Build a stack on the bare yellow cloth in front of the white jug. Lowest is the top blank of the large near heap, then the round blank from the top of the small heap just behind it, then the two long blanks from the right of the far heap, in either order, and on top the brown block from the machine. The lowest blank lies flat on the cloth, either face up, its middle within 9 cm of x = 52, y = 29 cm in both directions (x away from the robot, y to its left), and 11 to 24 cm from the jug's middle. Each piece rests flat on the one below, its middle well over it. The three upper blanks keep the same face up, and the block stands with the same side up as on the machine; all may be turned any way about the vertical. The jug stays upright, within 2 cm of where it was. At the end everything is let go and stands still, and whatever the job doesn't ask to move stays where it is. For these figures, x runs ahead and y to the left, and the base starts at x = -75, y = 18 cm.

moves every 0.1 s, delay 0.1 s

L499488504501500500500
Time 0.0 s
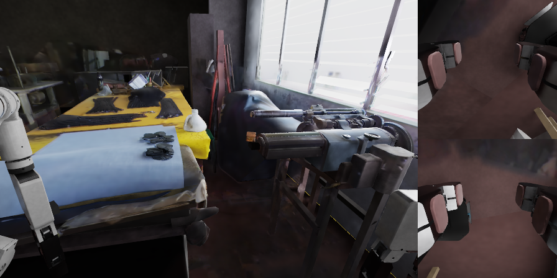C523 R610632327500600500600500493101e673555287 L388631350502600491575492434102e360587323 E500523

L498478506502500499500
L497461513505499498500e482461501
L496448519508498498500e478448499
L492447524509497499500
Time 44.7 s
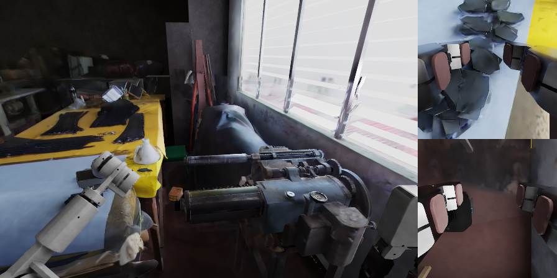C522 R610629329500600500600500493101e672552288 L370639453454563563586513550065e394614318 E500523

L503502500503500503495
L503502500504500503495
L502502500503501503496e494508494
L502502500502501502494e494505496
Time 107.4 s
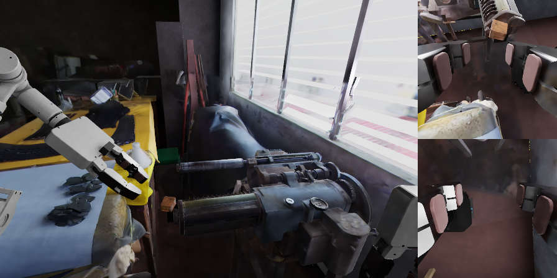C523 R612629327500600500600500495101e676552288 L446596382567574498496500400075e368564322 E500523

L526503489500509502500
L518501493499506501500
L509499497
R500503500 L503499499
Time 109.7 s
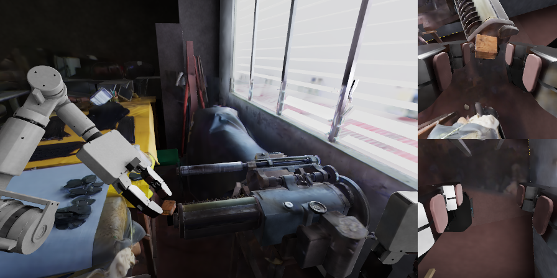C522 R612634328500600500600500495101e676555288 L461609378565575489484500401075e383576327 E500523

L506506501
L505505500
L503503500500500499495
L501501500500500499495
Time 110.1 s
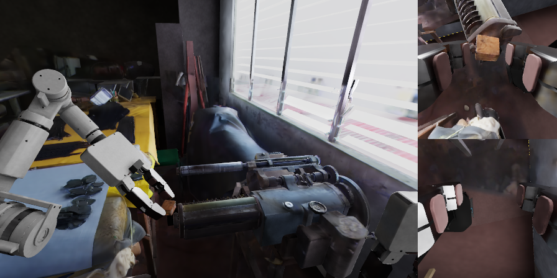C522 R612634328500600500600500495101e676555288 L463611378565575489484500401072e384577326 E500523

hold
hold
hold
L500499500500500500495
L500499500500500500495
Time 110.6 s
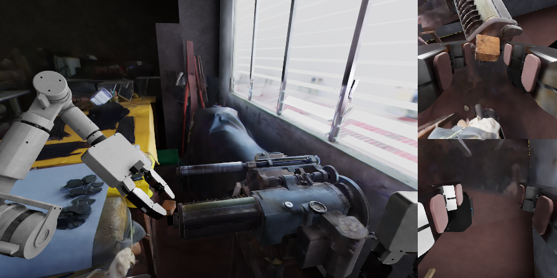C522 R612634328500600500600500495101e676555288 L464612378565575489484500401067e384578326 E500523

hold
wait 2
L500500500500500500495
L500500500500500500495
hold
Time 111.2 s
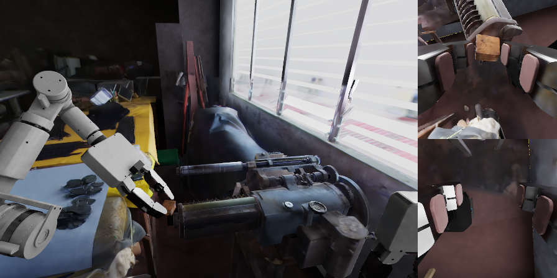C522 R612634328500600500600500495101e676555288 L464612378565575489484500401059e384578326 E500523

hold
hold
L500499500500500500495
L500500500500500500495
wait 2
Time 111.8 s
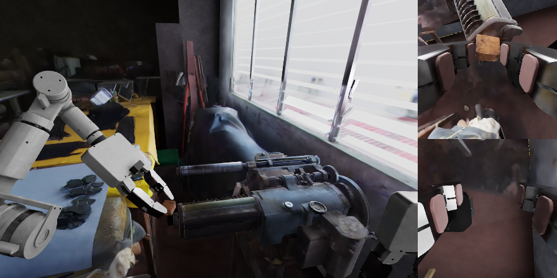C522 R612634328500600500600500495101e676555288 L464612378565575489484500401055e384578326 E500523

hold
hold
hold
L500499500500500500495
L500499500500500500495
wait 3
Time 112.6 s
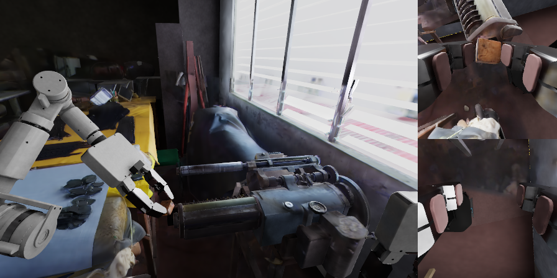C522 R612634328500600500600500495101e676555288 L464612378565575489484500401050e384578326 E500523

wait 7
L500498500
L500496500
L500493500
L500491500
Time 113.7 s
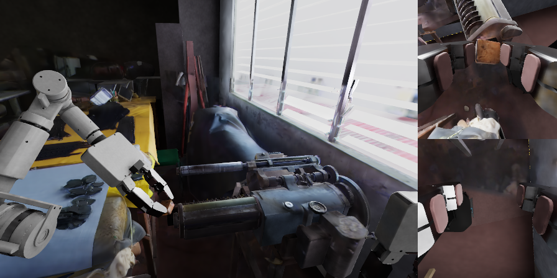C522 R612634328500600500600500495101e676555288 L464611378566575489484500401049e384578326 E500523

L500492500
L500494500
L500500500
L500500500
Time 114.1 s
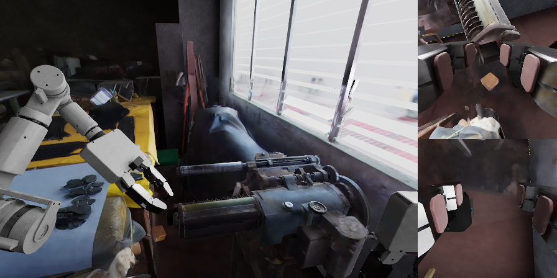C522 R612634328500600500600500495101e676555288 L464608378566575489484500401049e384575327 E500523

hold
hold
hold
hold
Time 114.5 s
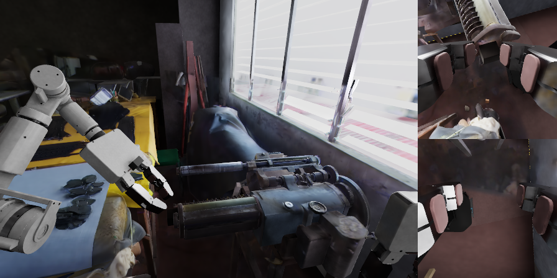C522 R612634328500600500600500495101e676555288 L464608378566575489484500401049e384575327 E500523

hold
hold
hold
hold
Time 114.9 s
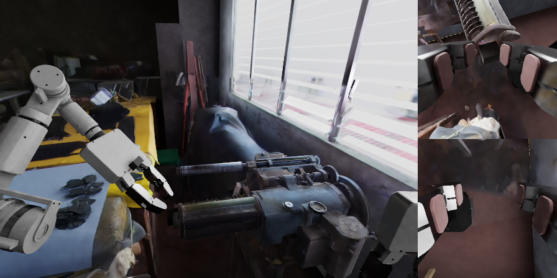C522 R612634328500600500600500495101e676555288 L464608378566575489484500401049e384575327 E501526

E550667
E550667
E518621
E501550
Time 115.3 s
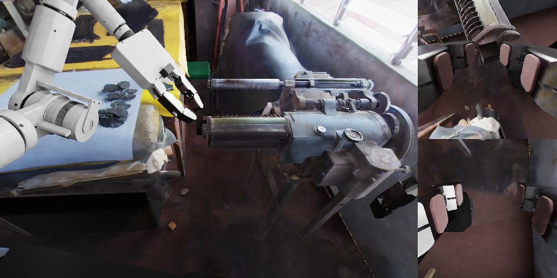C545 R631624312500600500598500480101e688545263 L492598384563575480469500405049e406565345 E510547

E501510
hold
hold
L491495499501500502511
L483491498501500504511
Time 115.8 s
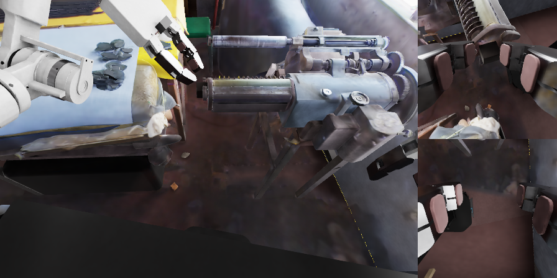C556 R624627303500600500597500478101e680548253 L487601379562575478467500406053e400568343 E510556

L476490496502500505515
L471491493503500507512
L467501483505501510500
L465512474506503512500
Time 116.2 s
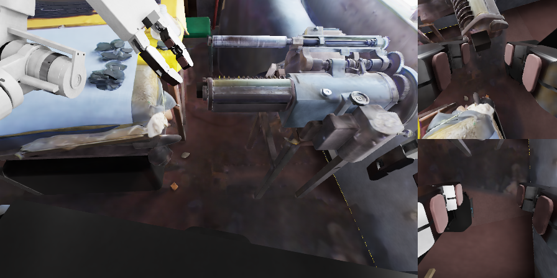C556 R624627303500600500597500478101e680548253 L476598376555581480466500406073e397566343 E510556

L466523467506506514500
L468529463506506515500
L479533467506506514500e512527496
L488535473506506513500e516526496
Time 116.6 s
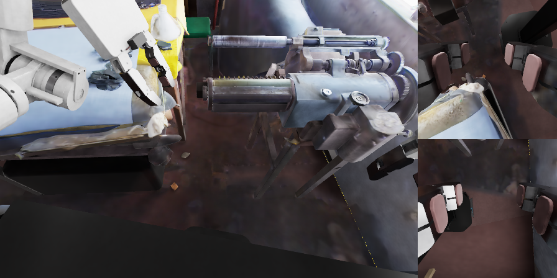C556 R624627303500600500597500478101e680548253 L461608361535593485460500408073e396573342 E510556

L496539475506505512500
L499543478507505512500
L500548480506505511500
L501551483506504511500e503527492
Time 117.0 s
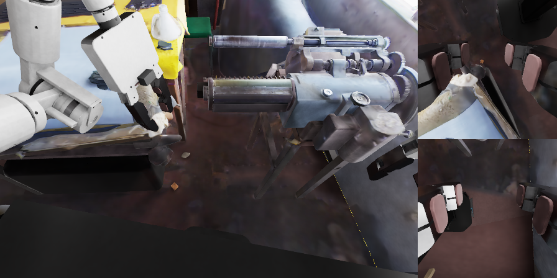C556 R624627303500600500597500478101e680548253 L459625352516598493454501411073e402584340 E510556

L501554486505504509500e496526491
L501554488503505507500
L500553493502504504500
L499554496501505502500
